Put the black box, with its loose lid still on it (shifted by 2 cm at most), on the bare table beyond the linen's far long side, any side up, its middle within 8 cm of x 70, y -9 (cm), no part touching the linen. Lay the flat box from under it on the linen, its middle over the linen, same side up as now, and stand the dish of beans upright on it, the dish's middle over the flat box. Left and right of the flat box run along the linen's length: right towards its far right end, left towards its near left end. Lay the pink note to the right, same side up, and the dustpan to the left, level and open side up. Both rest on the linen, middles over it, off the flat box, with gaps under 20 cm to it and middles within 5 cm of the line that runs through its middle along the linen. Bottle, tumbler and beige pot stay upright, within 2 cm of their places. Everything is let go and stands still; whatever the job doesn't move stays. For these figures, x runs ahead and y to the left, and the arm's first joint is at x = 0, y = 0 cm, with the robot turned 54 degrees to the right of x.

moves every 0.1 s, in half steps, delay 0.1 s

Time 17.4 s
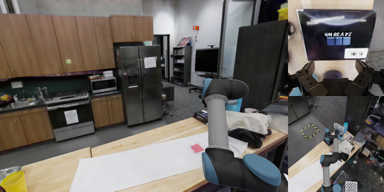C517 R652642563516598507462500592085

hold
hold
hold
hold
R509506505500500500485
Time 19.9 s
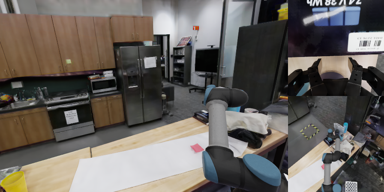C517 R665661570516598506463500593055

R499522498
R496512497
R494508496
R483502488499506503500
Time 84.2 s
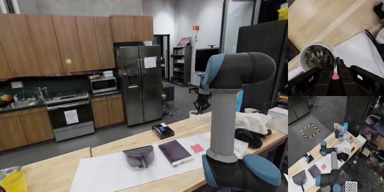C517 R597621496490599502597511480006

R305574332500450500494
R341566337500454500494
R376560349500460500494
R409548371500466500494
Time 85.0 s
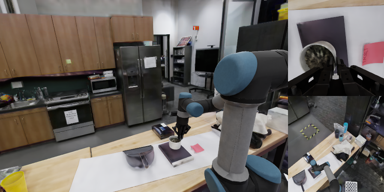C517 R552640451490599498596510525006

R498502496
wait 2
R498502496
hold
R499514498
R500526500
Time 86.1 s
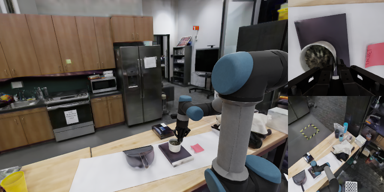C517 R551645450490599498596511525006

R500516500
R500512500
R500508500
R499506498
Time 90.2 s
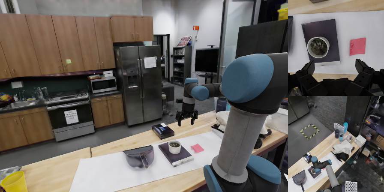C517 R561618452490599497596511525085

hold
hold
hold
hold
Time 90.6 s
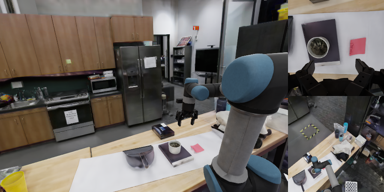C517 R561618452490599497596511525085

hold
hold
hold
hold
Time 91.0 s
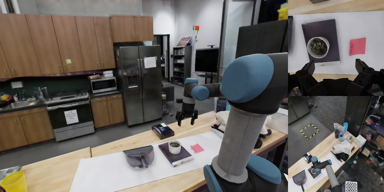C517 R561618452490599497596511525085

done
